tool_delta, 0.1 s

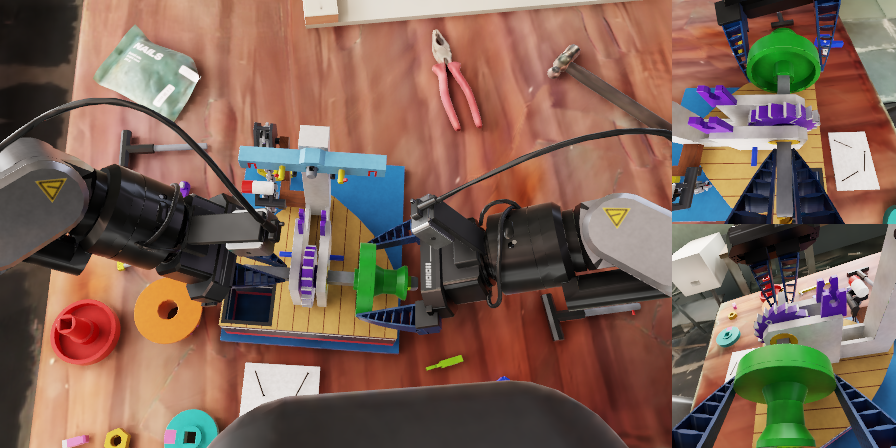R 41 640 179, -87 48 -4, 8 23 97, 90. L -74 632 188, 71 70 -6, -8 0 -100, 14. Camera 775, 0 93 37, 100 0 0

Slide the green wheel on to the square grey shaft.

R503500506500500500484 L500500500500500500486
